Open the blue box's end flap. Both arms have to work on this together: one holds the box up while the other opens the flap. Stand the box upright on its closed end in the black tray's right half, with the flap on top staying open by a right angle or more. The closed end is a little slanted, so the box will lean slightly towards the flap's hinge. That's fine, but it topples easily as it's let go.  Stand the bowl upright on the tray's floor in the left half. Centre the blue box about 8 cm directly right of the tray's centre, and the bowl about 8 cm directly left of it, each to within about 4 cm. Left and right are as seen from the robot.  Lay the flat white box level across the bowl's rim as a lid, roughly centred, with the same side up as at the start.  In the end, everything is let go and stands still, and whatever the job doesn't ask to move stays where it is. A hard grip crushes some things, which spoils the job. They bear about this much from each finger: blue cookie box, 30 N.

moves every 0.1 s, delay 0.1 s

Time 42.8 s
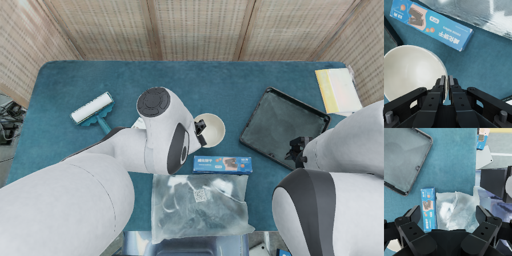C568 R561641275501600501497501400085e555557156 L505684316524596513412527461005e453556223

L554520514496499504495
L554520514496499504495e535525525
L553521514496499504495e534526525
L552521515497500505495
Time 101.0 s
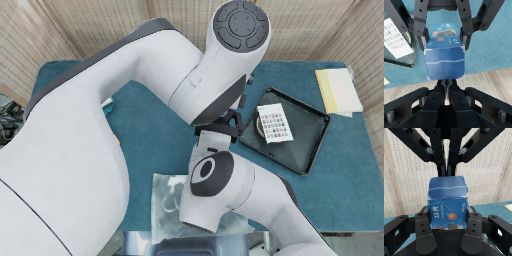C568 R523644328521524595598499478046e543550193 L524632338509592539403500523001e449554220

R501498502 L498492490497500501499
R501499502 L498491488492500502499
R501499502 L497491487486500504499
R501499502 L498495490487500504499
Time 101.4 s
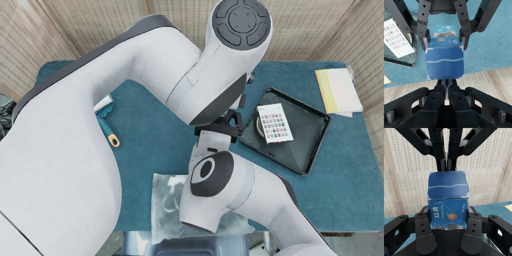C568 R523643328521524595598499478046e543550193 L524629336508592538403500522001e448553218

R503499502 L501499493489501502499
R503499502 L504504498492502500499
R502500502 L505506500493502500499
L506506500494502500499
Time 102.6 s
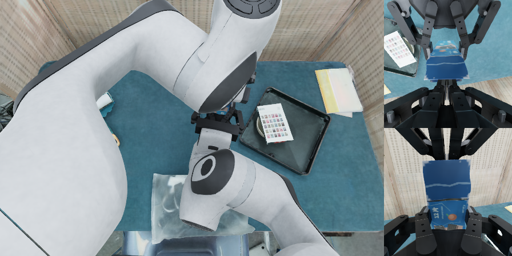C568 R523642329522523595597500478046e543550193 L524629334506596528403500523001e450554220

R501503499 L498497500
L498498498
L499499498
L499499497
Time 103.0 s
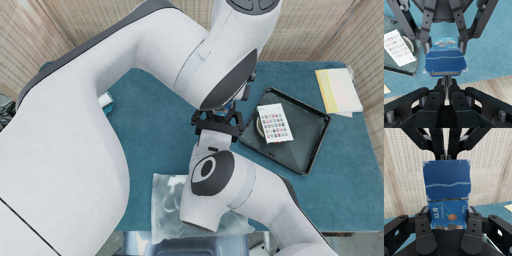C568 R523643329522524595597499478046e543550193 L524629335506596528403500523001e450554221

L499499497
L499499497
L499499497
L499499497
L499499497
L499499497
L499499497
L499499497
L498498495493500502499
L498496493485500504499
L499494494480500505499
L502493502479500505499
L504498507481500505499
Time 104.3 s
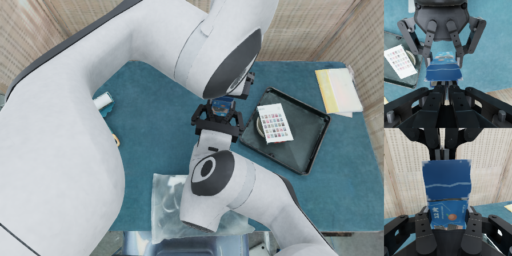C568 R523643329522524595597499478046e543550193 L521626328503599512403500523001e451555222

L506505509483500505499
L506509507489499504499
L506510504494499503499
L504509502498499502499
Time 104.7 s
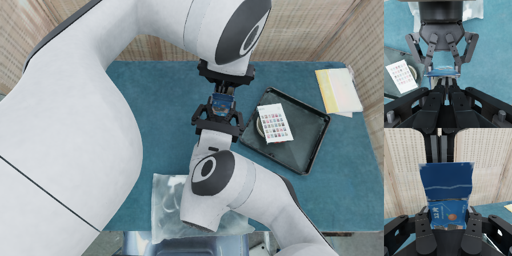C568 R524643329522524595597499477046e543550193 L521625326500600495403501523001e455558228

L503506500
L501506499
L500506497501499500499
L498506495
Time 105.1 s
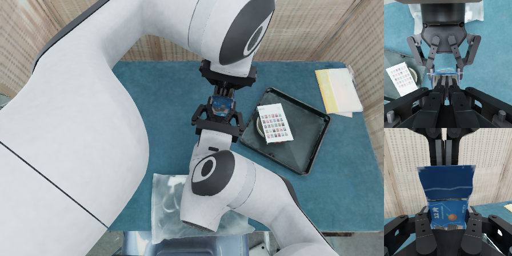C568 R524643329522524595597499477046e543550193 L522626325499600494403500524001e456559229

L497506493503499500499
L498505495503498500499
L499504498503498500499
L499503501503498500499
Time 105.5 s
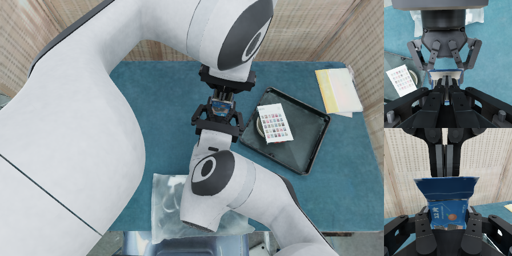C568 R524643329522524595597499478046e543550193 L521627322499600493403501524001e455558227

L500504503503498500499
L500504504503498500499
L500504504503498501499
L500504503503498501499
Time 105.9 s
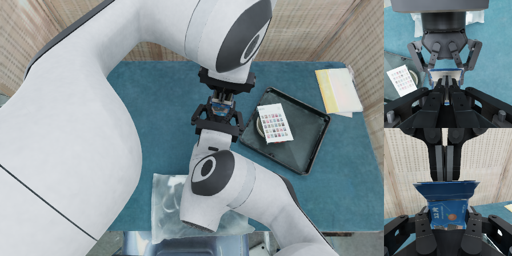C568 R523643329522524595597500478046e543550193 L521627322500600494403501524001e455558227

L499502502502498501499
L498500502
L497499501
L497499502
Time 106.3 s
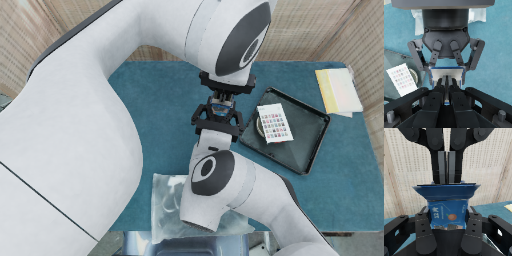C568 R523643329522524595597500478046e543550193 L522628322500600495403501523001e454558226

L498500502
hold
hold
hold
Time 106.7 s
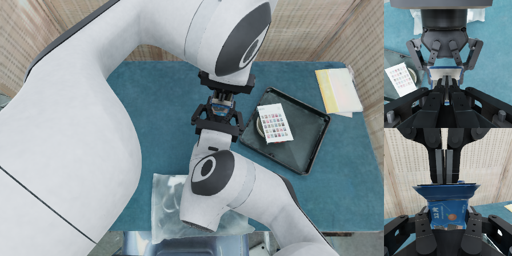C568 R523643329522524595597500478046e543550193 L521628323499600496403500523001e454557226

hold
hold
R506500500500502500500 L491497509500500500540
R512500501500503500500 L482494518500500500540
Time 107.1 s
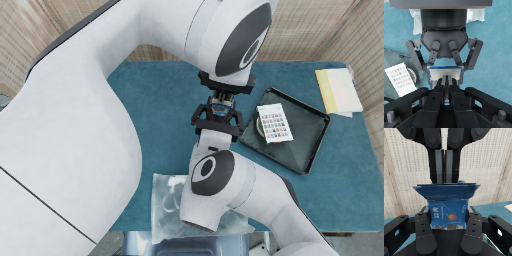C568 R523643329522524595597500477046e543550193 L521628323499600496403500523002e454557226

R527501501499506500500 L468493522500500500540
R539502501499509500500 L459492524500501500540
R537503499499508500500 L464493519499502500540
R542504498498509499500 L465494513499503499540
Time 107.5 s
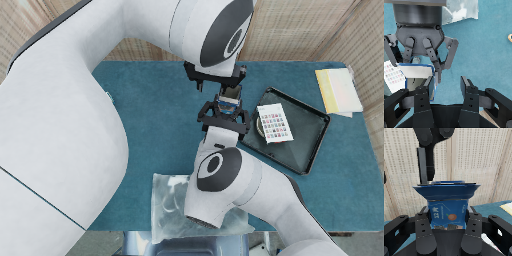C568 R530643330526524594596500473046e544550193 L513627328498600497402499520049e453557227

R546504497498510499500 L465495508499503499530
R551504497498511499500 L462496506498504500517
R555503497498512499500 L458496505498504500500
R555503497498513498500 L456497505498504499500
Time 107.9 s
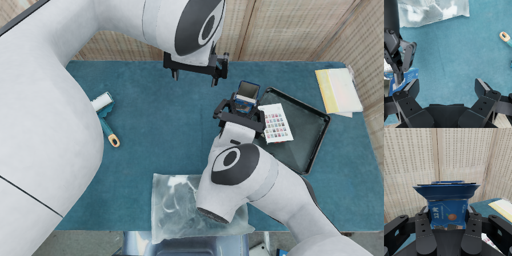C568 R542643331534525591594501465046e545550194 L503626332498600497402499520085e450557227

R555503497498513498500 L455497504499503499500
R540503496498510499500 L468498501499503499500
R540504495498510499500 L469498501499503499500
R542504496498510499500 L468498503499504499500
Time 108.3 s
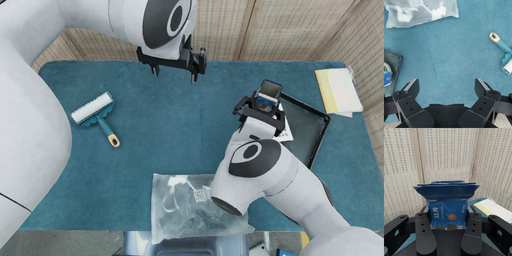C568 R556643332543524587590500456046e546549195 L491625334498600496402499519085e447555226

R548504496498512499500 L463498506499504499500
R539504496497510499500 L470498505500504499500
R540504496497510500500 L480498502500503499500
R542503498497511500500 L491498499500503499500
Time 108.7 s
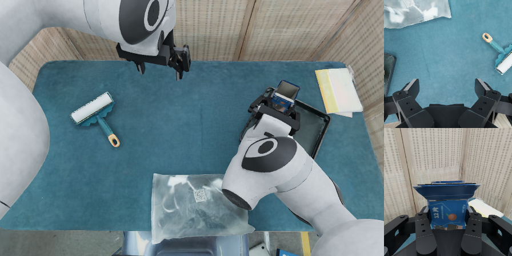C568 R568644331550525583586498448046e548549197 L482625336498600496402499520085e444555225

R548502499498512500500 L497498498500504499500
R537501500498510500500 L498499499500504499500
R538502500498510500500 L499499500500504499500
R540502501498511500500 L499499500500503499500
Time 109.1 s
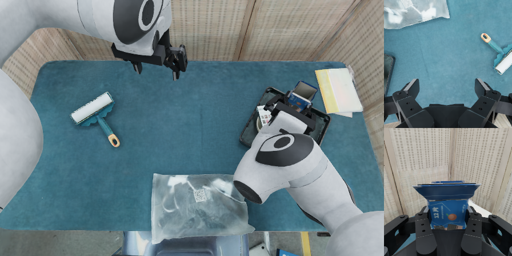C568 R579645331557525578581498441046e550549199 L481625336499600496402499521085e444554225

R547502500498512500500
R537502500497510501500
R539505500497510501500
R540508500497510501500
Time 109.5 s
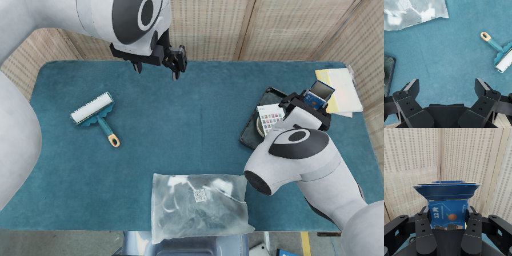C568 R591645332564524573576497435046e553550203 L481625336499600496403500523085e444554224

R539508500498510501500
R539517500498510501500
R538524501498509501500
R528521501498507501500
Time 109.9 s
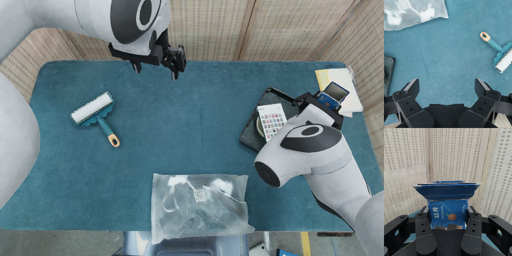C568 R602648332570525567570496429046e556550208 L480625336499600496403500523085e443554224

R521529502498505501500
R516534503
R511529503
R509531502
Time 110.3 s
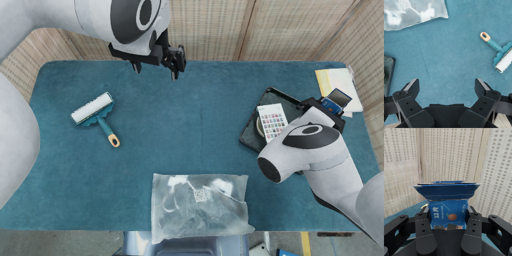C568 R608657332573526563567494426046e561552215 L480625336499600496403500523085e443554224

R508529502
R507526502
R506523502
R505519502
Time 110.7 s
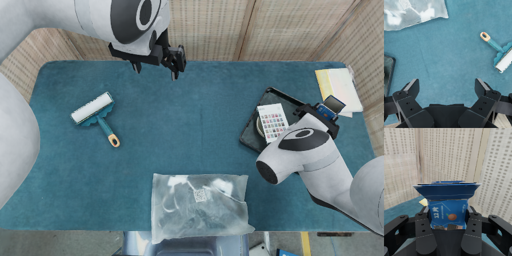C568 R610667332573526563566493426046e566555222 L480625336499600496403500523085e443554224

R504515502
R504511501
R503506501
R503505501
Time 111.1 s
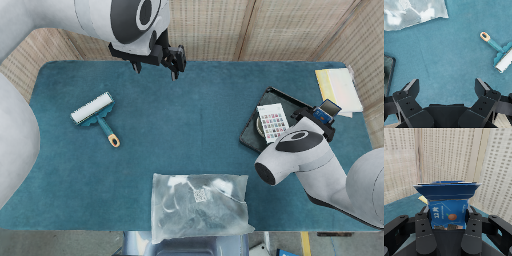C568 R611672332573527563566493425046e568557227 L480625336499600496403500523085e443554224

R502504501
R502505501
R502506500
R502504500
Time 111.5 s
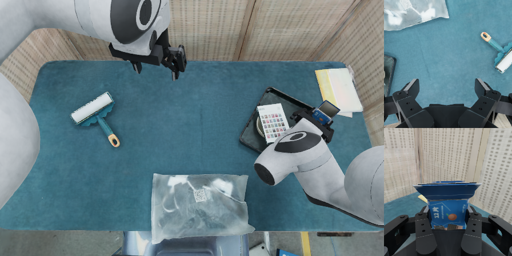C568 R611674332573527563566493425046e569558228 L481625336499600496403500523085e443554224

R501503500
R501503500
R501503500
R501503500
R501503500
R500503500
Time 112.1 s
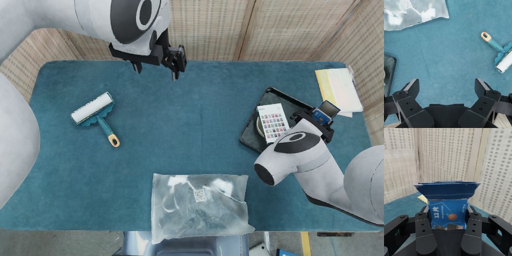C568 R611674332573526563566494425046e570559229 L481625336499600496403500523085e443554224

R500503500
R500503500
R499503500
R499503500
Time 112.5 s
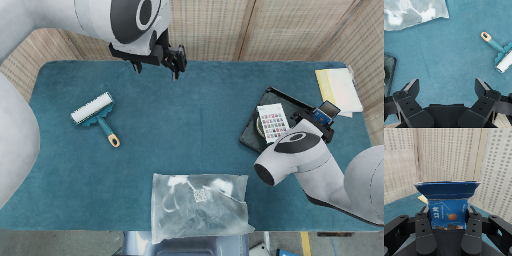C568 R612674332573526563566495425046e570559229 L481625336499600496403500523085e443554224

R499503500500500502539
R499503500500500501539
R499503500500500501537
R500499500500500500524
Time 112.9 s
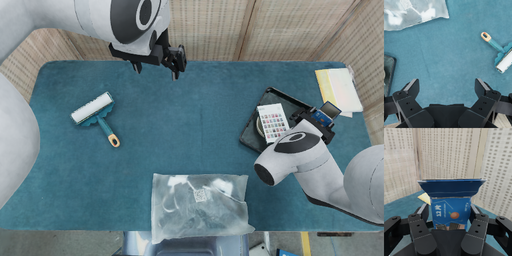C568 R611676332573527563566496425067e570559230 L481625336499600496403500523085e443554224

R500495501500499500512
R501493500
R501493499
R501494497
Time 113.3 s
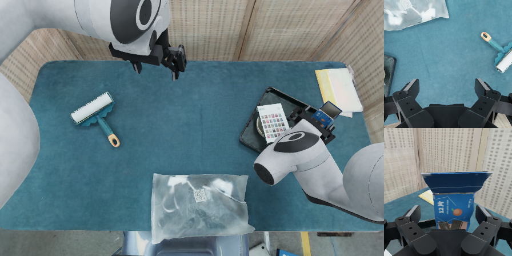C568 R611677333573527563566496425085e571560230 L481625336499600496403500523085e443554224

R501495497
R500495497
R500495497
R499496497
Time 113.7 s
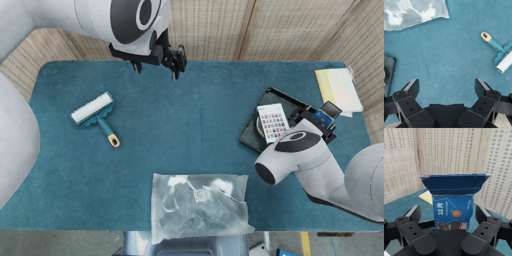C568 R612676333573527563566496425085e571559230 L481625336499600496403500523085e443554224

R499498497
R499499496
R496500494
R493499492
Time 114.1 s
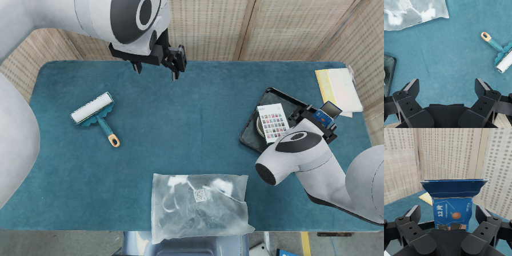C568 R611675332573527563566496425085e570559229 L481625336499600496403500523085e443554224

R487497488
R483495484
R478490478
R476486475501503499500
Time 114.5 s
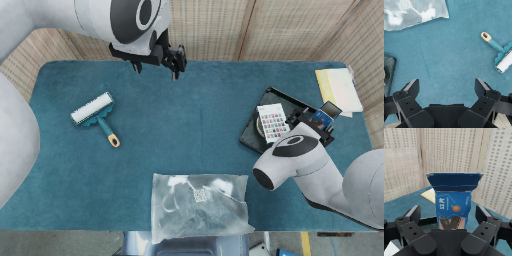C568 R608675330571528564568495427085e568557227 L481625336499600496403500523085e443554224

R478485476502503499500
R480484479502503499500
R484485482502503499500
R487487485502504500500
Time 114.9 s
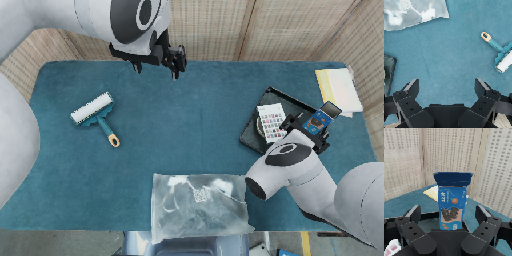C568 R601672324571528565568495427085e563555221 L481625336499600496403500523085e443554224

R489490487502504500500
R490492489501503500500
R490493491501503500500
R491494492501503501500
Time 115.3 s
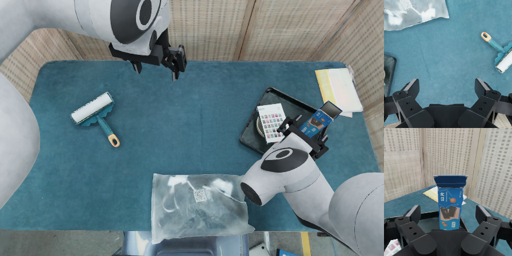C568 R598670320571527565568495427085e560553217 L481625336499600496403500523085e443554224

R491494492501503501500
R491494493501503501500
R493495495501503501500
R494496496501503501500
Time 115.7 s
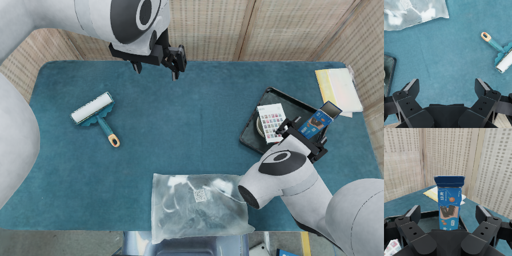C568 R597668319572526564568495427085e559552215 L481625336499600496403500523085e443554224

R496497498
R496498498500503501500
R496499498
R496499499
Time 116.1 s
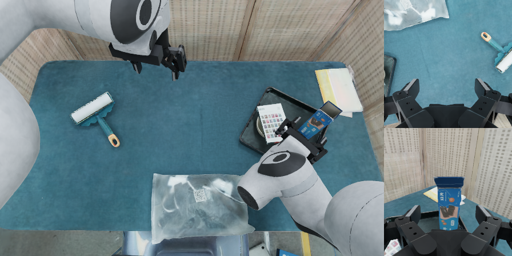C568 R596668318572526564567495426085e558552214 L481625336499600496403500523085e443554224

R497498500
R499498501
R501498501
R503499501
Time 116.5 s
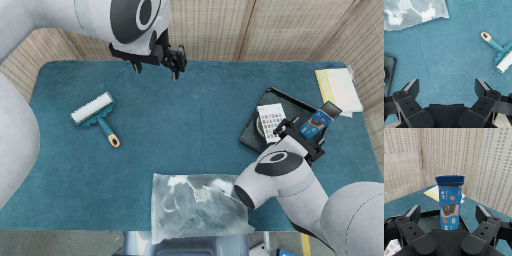C568 R595668318573527563566496425085e557552214 L481625336499600496403500523085e443554224

R503500501
R502501501
hold
R499501502
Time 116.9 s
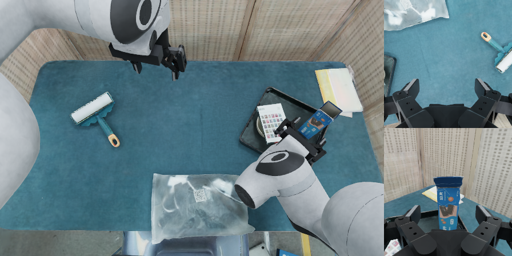C568 R596667317573527563566495425085e557552214 L481625336499600496403500523085e443554224

R499501502
hold
hold
hold
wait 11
